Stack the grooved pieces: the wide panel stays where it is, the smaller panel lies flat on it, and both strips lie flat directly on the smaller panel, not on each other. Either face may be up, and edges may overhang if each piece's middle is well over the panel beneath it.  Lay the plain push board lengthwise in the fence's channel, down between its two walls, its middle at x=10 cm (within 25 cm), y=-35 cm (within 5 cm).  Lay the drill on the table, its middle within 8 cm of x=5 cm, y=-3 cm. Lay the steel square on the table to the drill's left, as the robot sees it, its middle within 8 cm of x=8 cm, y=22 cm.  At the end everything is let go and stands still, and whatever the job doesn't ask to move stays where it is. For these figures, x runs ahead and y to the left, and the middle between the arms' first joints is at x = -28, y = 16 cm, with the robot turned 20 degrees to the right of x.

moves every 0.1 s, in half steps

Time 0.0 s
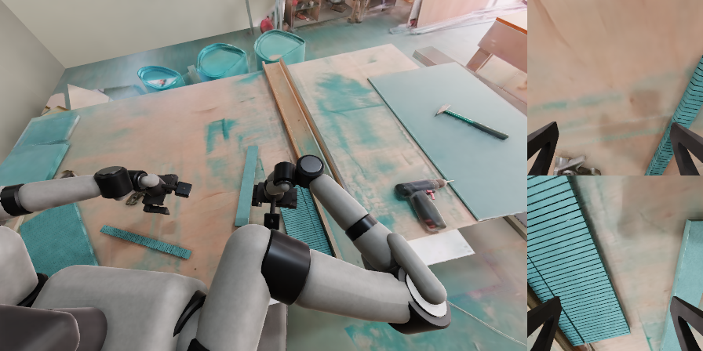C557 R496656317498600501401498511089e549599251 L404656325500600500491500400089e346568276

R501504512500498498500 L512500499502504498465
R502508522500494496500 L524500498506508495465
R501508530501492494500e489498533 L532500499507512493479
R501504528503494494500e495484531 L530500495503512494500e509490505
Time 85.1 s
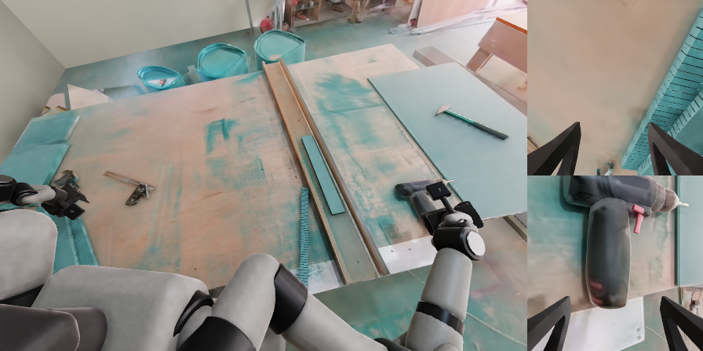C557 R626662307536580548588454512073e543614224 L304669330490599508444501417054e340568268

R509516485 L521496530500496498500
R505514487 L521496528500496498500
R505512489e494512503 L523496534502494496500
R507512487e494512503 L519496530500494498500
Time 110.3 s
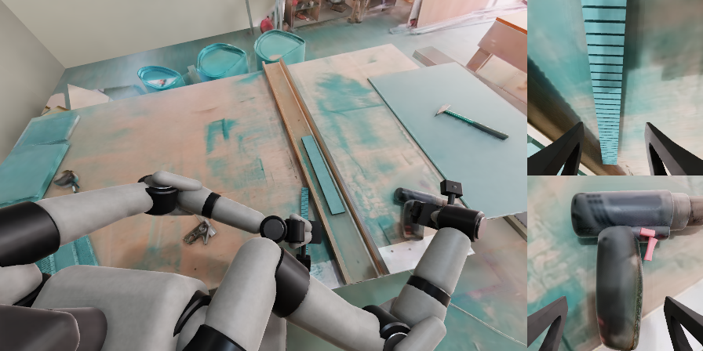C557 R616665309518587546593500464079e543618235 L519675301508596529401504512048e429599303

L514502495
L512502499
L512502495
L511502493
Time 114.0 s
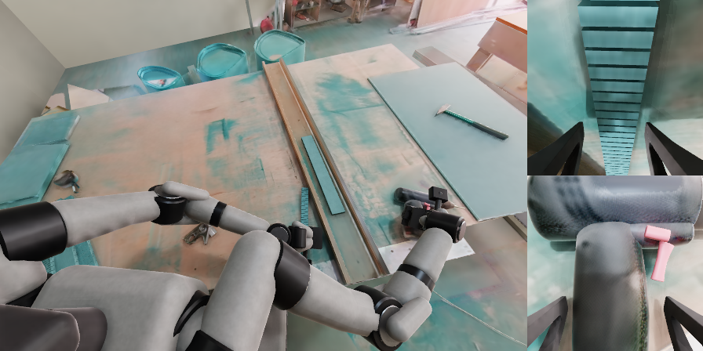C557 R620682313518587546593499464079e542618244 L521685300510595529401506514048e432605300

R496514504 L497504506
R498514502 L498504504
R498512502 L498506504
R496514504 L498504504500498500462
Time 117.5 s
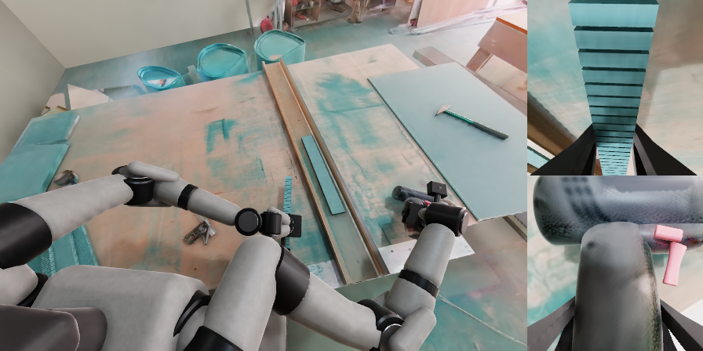C557 R611672311515589543593501464059e542619237 L504672306509595529401505512027e414595308

R486438527510490495490 L469496509498494502490
R488438527510492495490 L473494511500494500490
R488440527507492493490 L473492509500494500490
R485440530507490493490 L471492509e480478506
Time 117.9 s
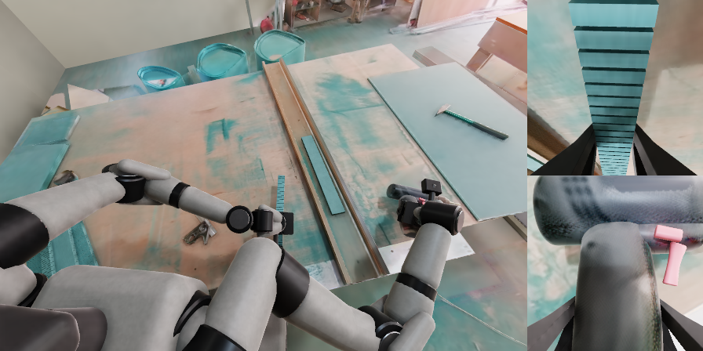C557 R607669312513589544595502468059e541620234 L498671307508595529401505509027e409593309

R490444527510492495490 L478494506e486480503
R490448527510492495490 L476496506500494500490
R486452525509490493490 L474496504498494500490
R479456528510488495490 L470496507
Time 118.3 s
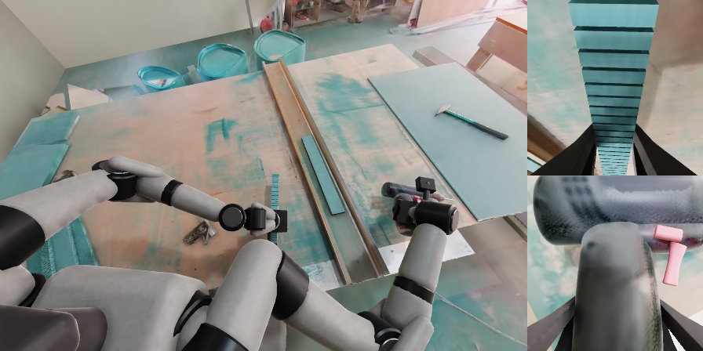C557 R602668313512588545596502472059e540621232 L493670309507595529400505507027e405591310

R478458526510490497490 L469496509500494502490
R478460526508490497490 L470494507
R478458526508490495490 L470494507
R479456528510490495490 L471496511500494500490
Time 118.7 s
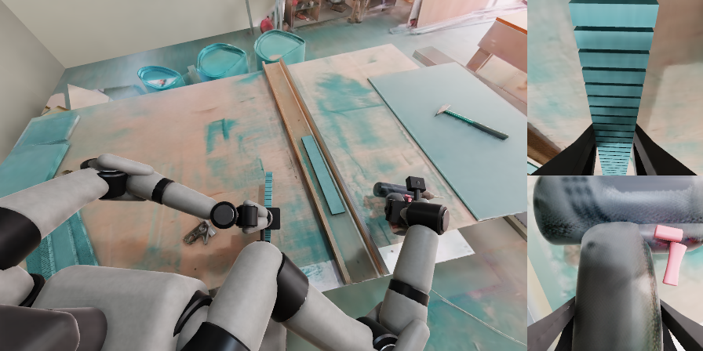C557 R596668314509588546597502477059e539622230 L488670311506595530400505505027e401589310

R486456525510492495490 L476498506
R486458525510492495490 L478496504
R482460526510490497490 L474494506498496500490
R476460526510488497490 L471494509
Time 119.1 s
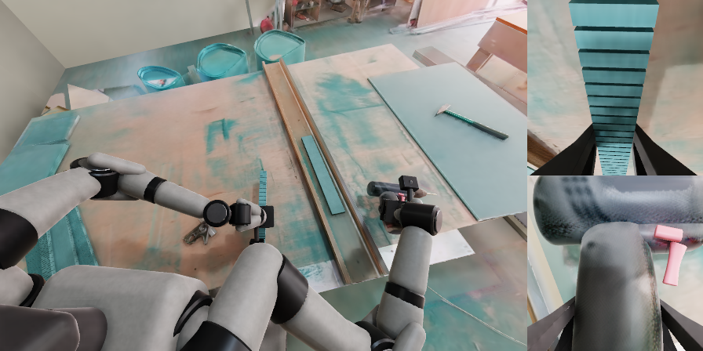C557 R591668315506588547598503482059e538623228 L483670313506595529400505503027e396587310

R476460526510490497490 L469496509498494502490
R476460526510490495490 L472494505
R476460526508490495490 L472494505500496500490
R476460524508490497490 L470496507
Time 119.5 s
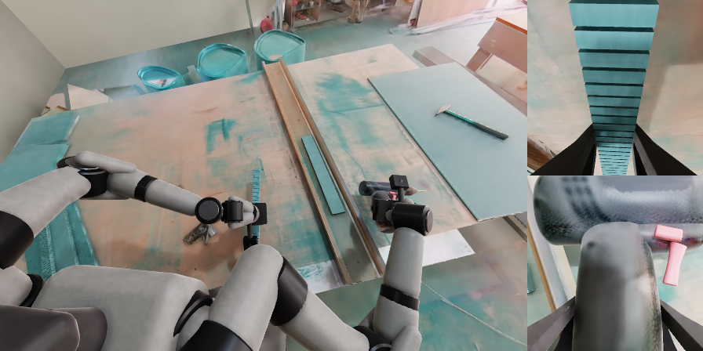C557 R585667316504588548599503487059e537624226 L477669314505595529400505501027e392585309

R486460523508492497490 L476498504
R484462524510490495490 L476496506498496500490
R480462524510490495490 L476494504498496500490
R474462526510490497490 L470494505
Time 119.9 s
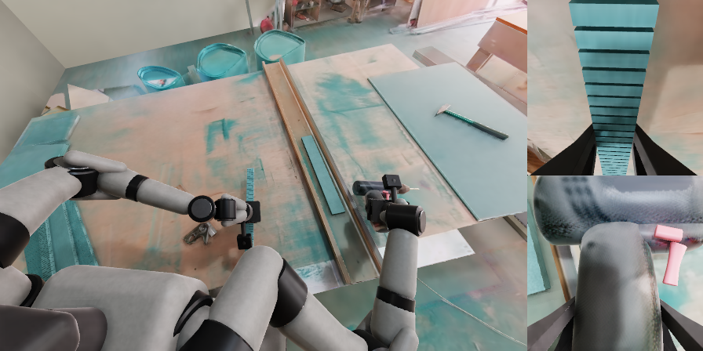C557 R581667317502587549600503491059e536625225 L472669316504595530400505499027e387583308

R476462526510490497490 L470494507500496502490
R476462524508488495490 L470496505
R476464524508488495490 L470496505498496500490
R474462524508490497490 L470496505
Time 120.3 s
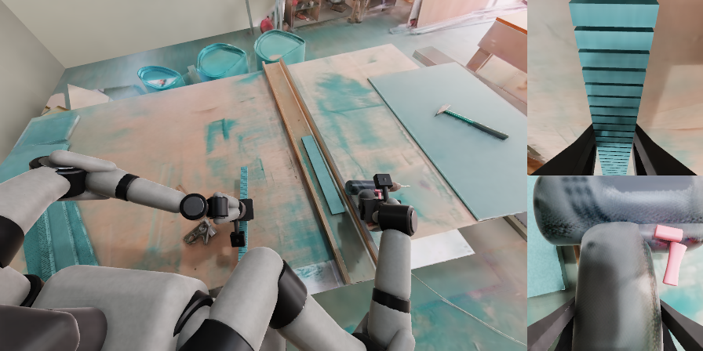C557 R575667318499587549600503496059e535625223 L467668318504595530400505497027e383581307

R482462524510492497490 L478496504498496500490
R482464524510490497490 L478496502
R480466522508490495490 L476494502498496500490
R472464525508488495490 L470496505
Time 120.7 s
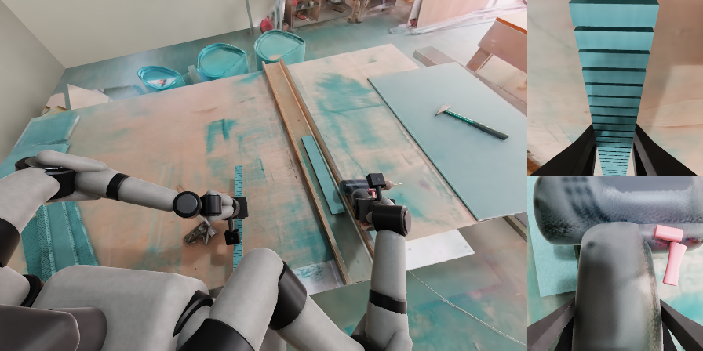C557 R570667319497587550600504501059e535626222 L462668319503595530400505495027e379579305

R472464527510488497490 L470496505500496502490
R474468523508490497490 L470496503
R474470523508490497490 L472494505498496500490
R470470523508488497490 L471494509
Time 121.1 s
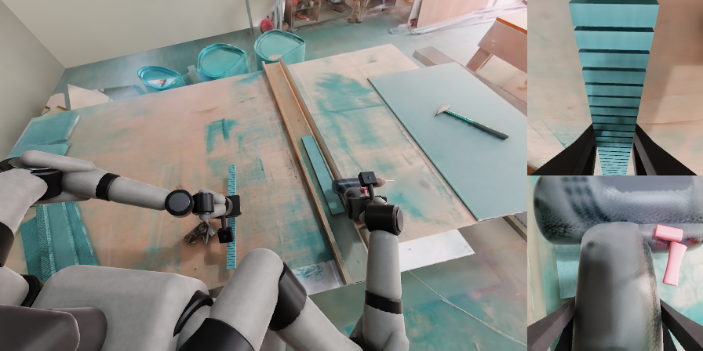C557 R565666320494586550600503506059e534626222 L456667321502596529400504493027e375576303

R478472522508490497490 L478496504
R476474522508490499490 L480496502500496502490
R472472523508490499490 L478494500
R464474525508488499490 L472494503500496500490
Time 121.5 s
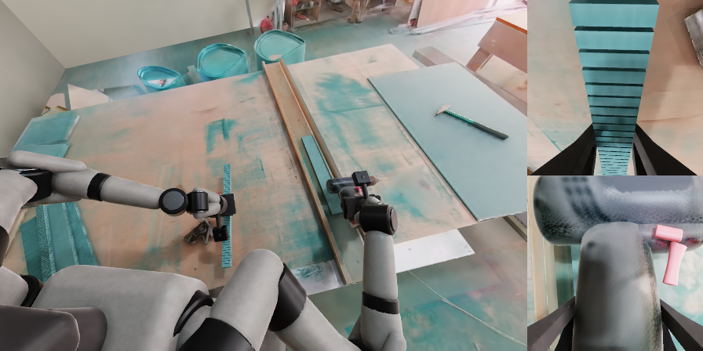C557 R560666321492586551599504510059e534627221 L451667322501595530400504491027e372574301

R464474523508488497490e510488501 L469494507
R468476521508488497490e512486501 L468496505498496500490
R474472521506488495490 L472496503
R480466526507490493490 L472494503498496502490
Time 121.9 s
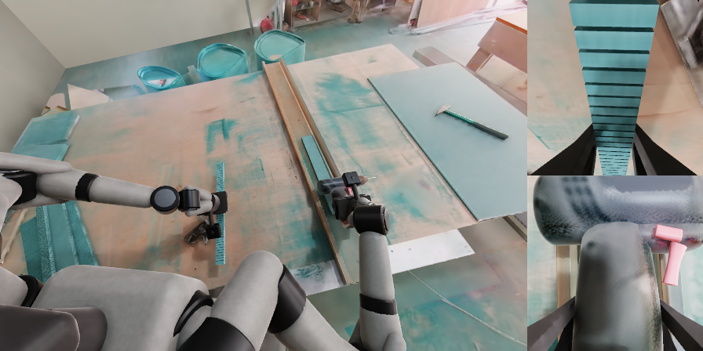C557 R553667322488586550599505515059e534626220 L445666324500595530401504489027e368571298

R482468526507490493490 L480494502
R476472524508490495490 L480496500500496500490
R474472524508490497490 L476496500
R468472525508488497490 L470496501498496500490
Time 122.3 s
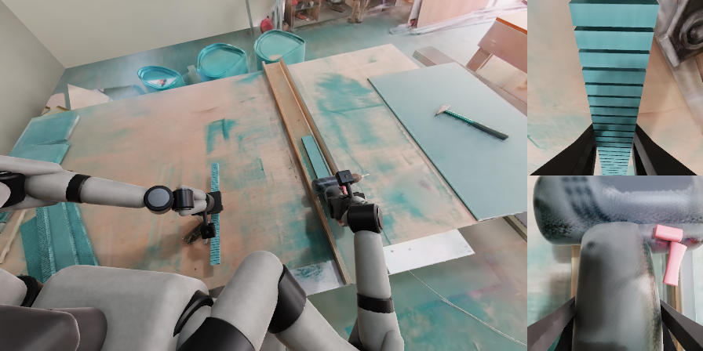C557 R548666323486585550598505519059e534626220 L440666324500596529401504487027e365569296

R468474523508488497490 L470494505
R470472523508488497490 L472494503500496500490
R472474523508488497490e514484505 L472494501
R470476523508488497490e514484505 L472496501498496500490
